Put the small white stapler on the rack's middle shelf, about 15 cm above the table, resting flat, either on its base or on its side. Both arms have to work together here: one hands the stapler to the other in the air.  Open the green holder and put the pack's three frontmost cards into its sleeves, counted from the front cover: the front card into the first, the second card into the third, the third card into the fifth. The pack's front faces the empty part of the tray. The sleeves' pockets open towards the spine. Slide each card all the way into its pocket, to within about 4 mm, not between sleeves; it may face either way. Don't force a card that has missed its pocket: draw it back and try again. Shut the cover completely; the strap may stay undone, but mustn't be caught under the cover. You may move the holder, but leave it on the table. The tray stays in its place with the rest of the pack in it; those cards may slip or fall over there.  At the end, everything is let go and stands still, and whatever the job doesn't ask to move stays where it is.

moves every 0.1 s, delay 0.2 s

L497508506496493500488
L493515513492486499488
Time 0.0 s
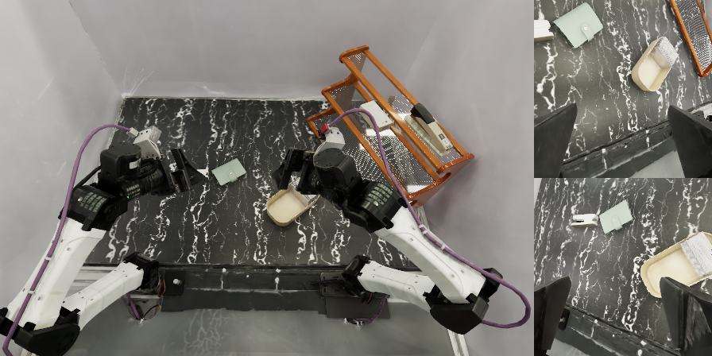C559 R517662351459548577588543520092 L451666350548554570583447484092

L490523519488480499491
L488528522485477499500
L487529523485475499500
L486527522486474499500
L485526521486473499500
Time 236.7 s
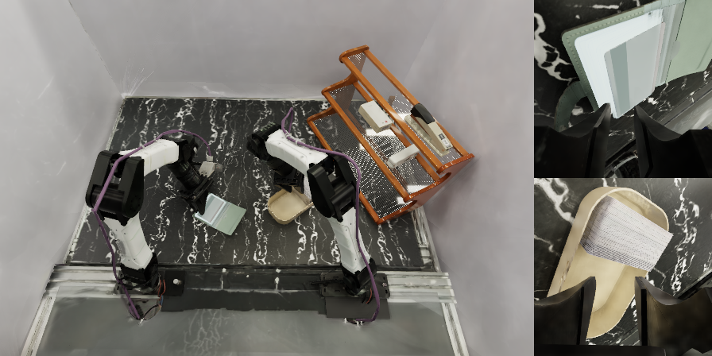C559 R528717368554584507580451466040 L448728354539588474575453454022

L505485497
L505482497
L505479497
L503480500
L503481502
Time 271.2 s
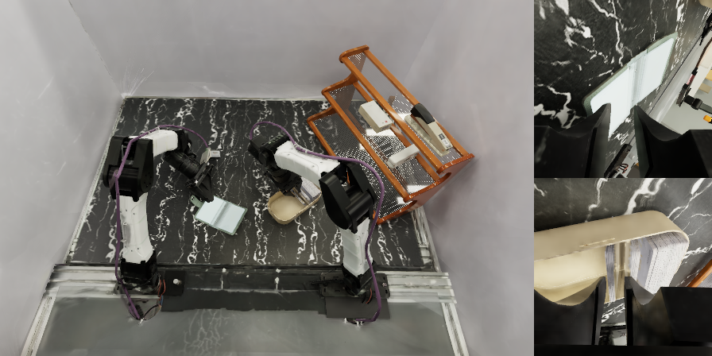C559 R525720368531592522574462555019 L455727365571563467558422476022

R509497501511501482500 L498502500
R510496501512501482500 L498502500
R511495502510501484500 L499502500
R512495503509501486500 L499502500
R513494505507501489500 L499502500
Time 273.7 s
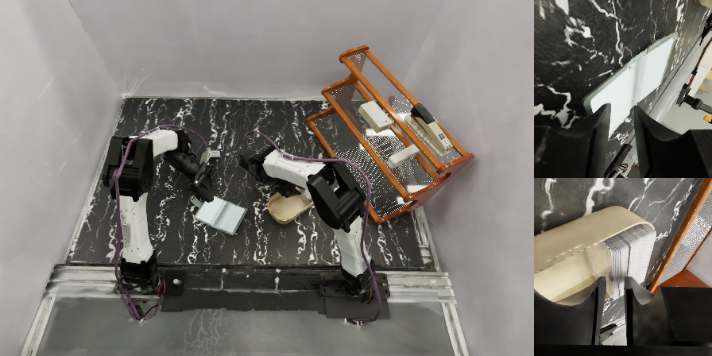C559 R531719371552578535561437548019 L455727365571563467558422476022

R498499500 L499502500
R498499500 L499502500
R498499500 L498502500
L498502500
L498502500
L499502500
R499495499501508504540 L499502500
R499492499502515508540 L498502500
R499488498502521511540 L498502500
R500486497502525513534 L498502500
R500487493500526513530 L499502500
R500487490499526513516 L499502500
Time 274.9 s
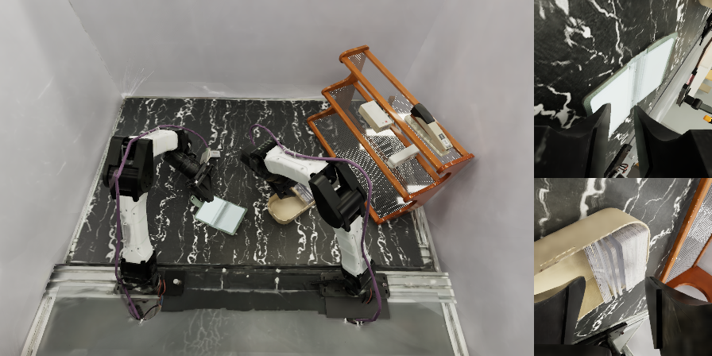C559 R531716372550581531574442533083 L455727365571563467558422476022

R500488490499526513500 L498502500
R500489490499527513500 L498502500
R499492490500527513500 L498502500
R498493491500527513500 L499502500
R497495491500527514500 L499502500
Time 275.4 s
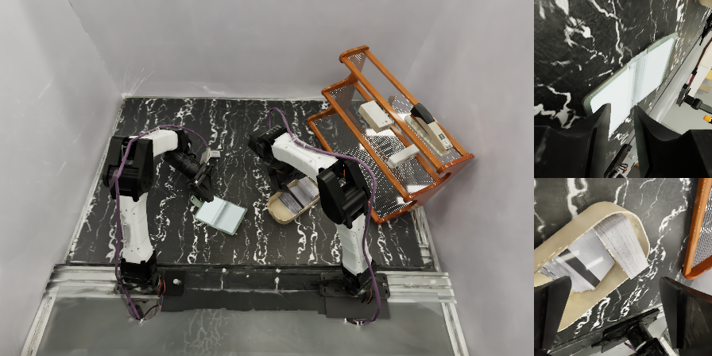C559 R531713371546586520587451510091 L455727365571563467558422476022

R496494492501527514500 L499502500
R496493493501528515500 L498502500
R495492494502527515500 L498502500
R495492494502527515500 L498502500
R495493494501526515500 L499502500
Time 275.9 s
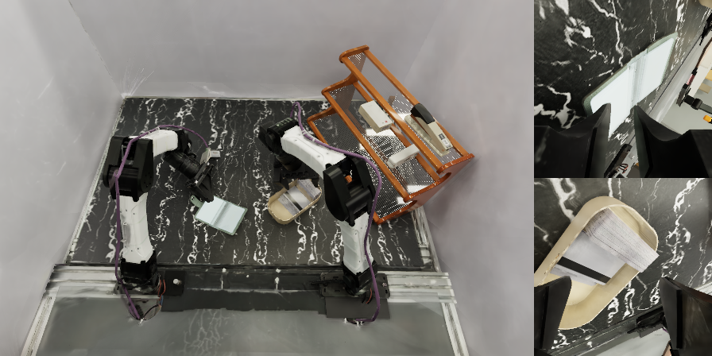C559 R532713370538592510591465479091 L455727365571563467558422476022

R495497493501525514500 L499502500
R495501492500524514500 L498502500
R495504492500524513500 L498502500
R494505495501524514500 L498502500
R493504497502524514500 L499502500
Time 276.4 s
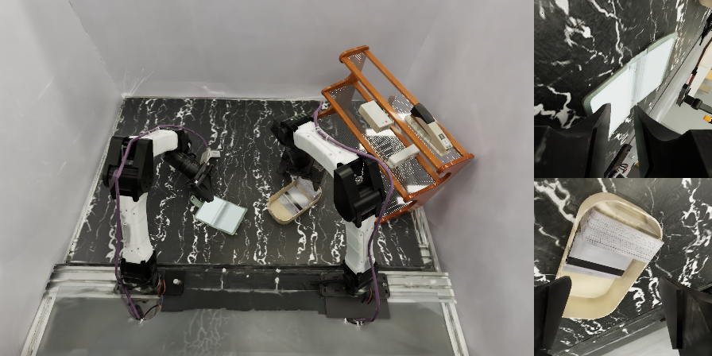C559 R532713369529596504586476455091 L455727365571563467558422476022

R493504498502524514500 L499502500
R492503499502523515500 L498502500
R492504499502523515500 L498502500
R492504499502523515500 L498502500
R491503500502523514500 L499502500
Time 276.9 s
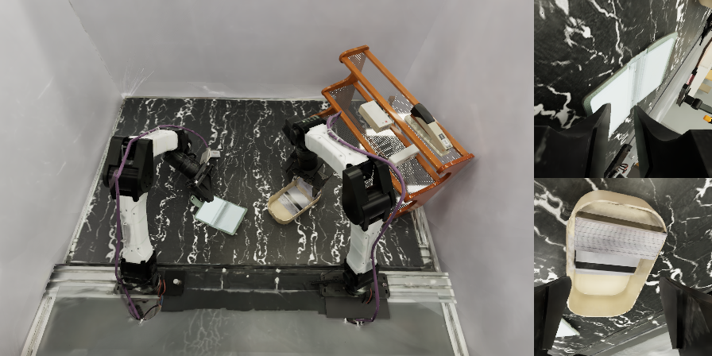C559 R533715368517598501574488433091 L455727365571563467558422476022

R490501501502517512500 L499502500
R491500502501511509500 L498502500
R492499501500506506500 L498502500
R493499500500504505500 L498502500
R494499499499503504500 L499502500
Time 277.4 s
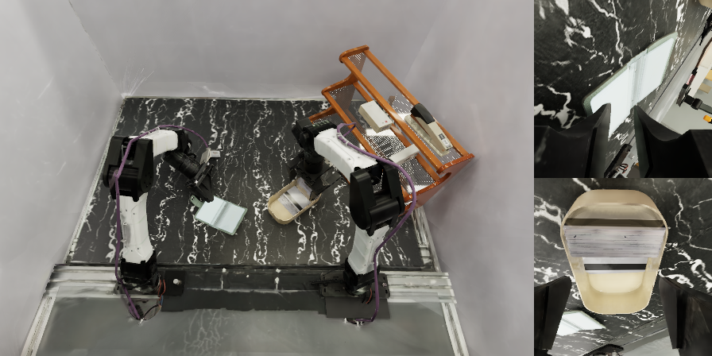C559 R532716368509600501561495421091 L455727365571563467558422476022

R495500498499503504500 L499502500
R496499498499502503500 L499502500
R498499499 L498502500
L498502500
L498502500
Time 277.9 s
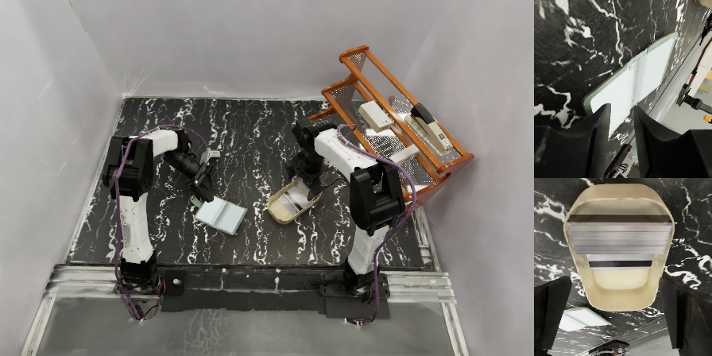C559 R531716368506600501559497420091 L455727365571563467558422476022

L499502500
L498502500
L498502500
R497499498501491500460 L498502500
R493499496502483499460 L499502500
R490498494503475499460 L499502500
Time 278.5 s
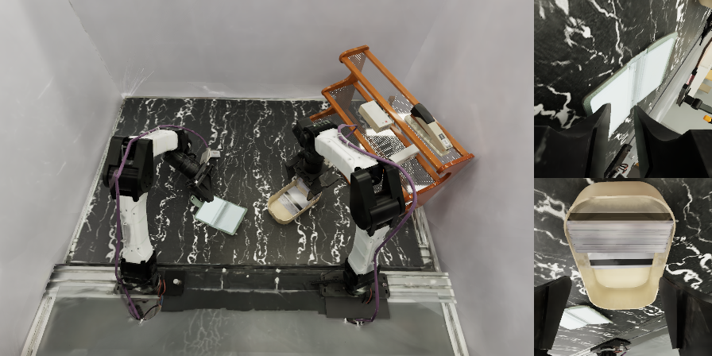C559 R531716368505600501559497419081 L455727365571563467558422476022

R489499492504471499460 L499502500
R488499491504468499460 L498502500
R489500492505467498467 L498502500
R489500493505467498487 L498502500
R489501493505466498500 L499502500
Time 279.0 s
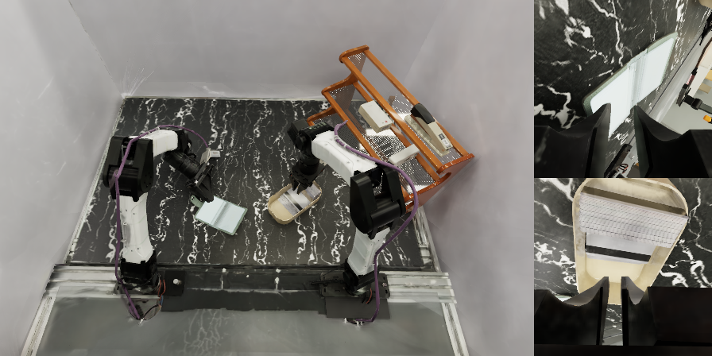C559 R527714365503600505579500439004 L455727365571563467558422476022

R490501494505466497500 L499502500
R490501494505467497500 L498502500
R490504495505467498500 L498502500
R490507494506467498500 L498502500
R490509494506467498500 L499502500
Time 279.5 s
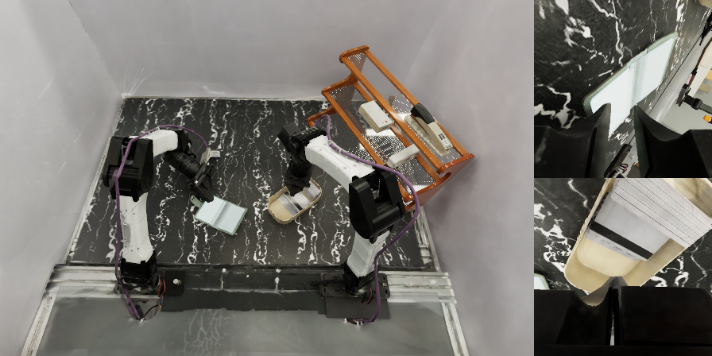C559 R523714362500600510596502471000 L455727365571563467558422476022

R488509495506466498500 L498502500
R487509497506466499500 L499502500
R486509497507466499500 L498502500
R487509497506466499500 L499502500
R485508496506466500500 L498502500
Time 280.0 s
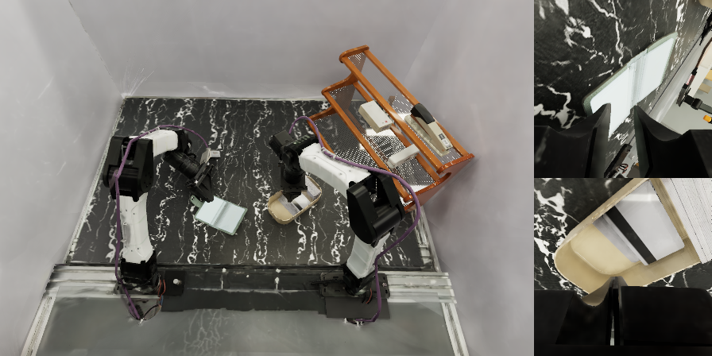C559 R520718359497599514599501510000 L455727365571563467558422476022

R486510498506469500500 L498502500
R489514499506472501500 L498502500
R491516500505476501500 L499502500
R491515502504479501500 L499502500
R490512503504482502500 L498502500
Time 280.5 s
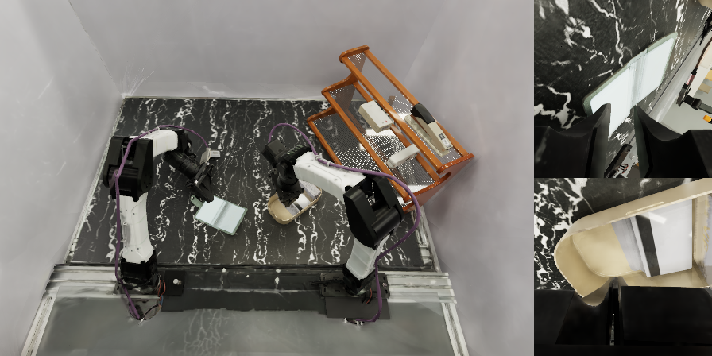C559 R518722357494599515593500538000 L455727365571563467558422476022

R490509503504486502500 L498502500
R491510502503488501500 L498502500
R491510502503488501500 L499502500
R491511501503488501500 L498502500
R492513500502487501500 L498502500
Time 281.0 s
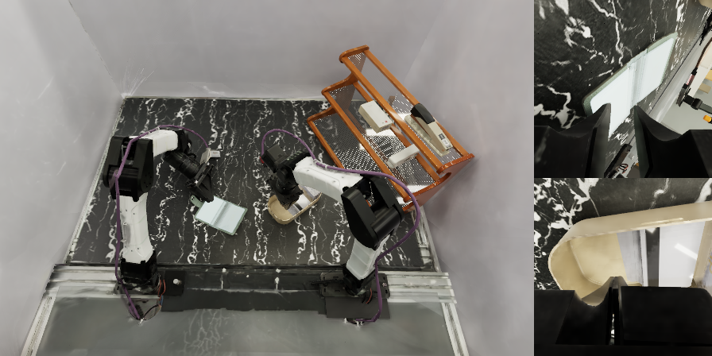C559 R517725357491598517587499549000 L455727365571563467558422476022

R493511500501490500500 L498502500
R492507501501492501500 L499502500
R492506501501494501500 L499502500
R493506501501495500500 L498502500
R493506500501495500500 L498502500
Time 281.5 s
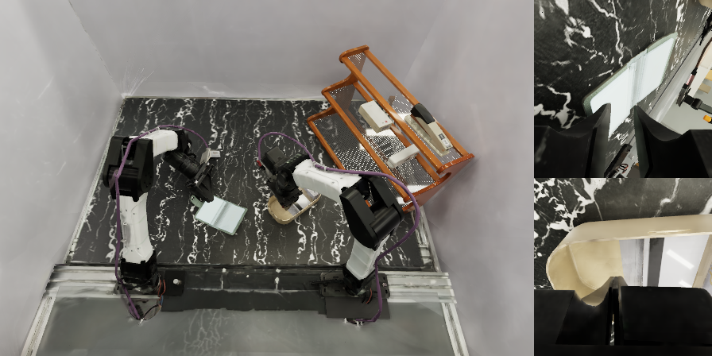C559 R517727358490598518583499555000 L455727365571563467558422476022

R494506499500495500500 L498502500
R495506499500496500500 L499502500
R498506500 L499502500
R500506500 L498502500
R500505499 L498502500
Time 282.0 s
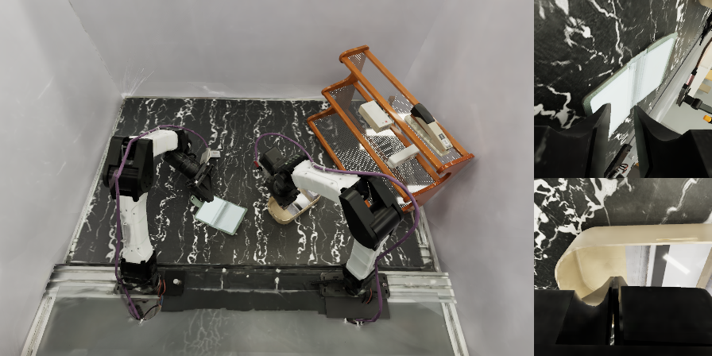C559 R515727358488597519581499559000 L455727365571563467558422476022

R501502499 L498502500
L499502500
L498502500
L498502500
R502499501499500501500 L498502500
R504499503498500503500 L499502500
R506499505497499504500 L499502500
R508499506496499505500 L498502500
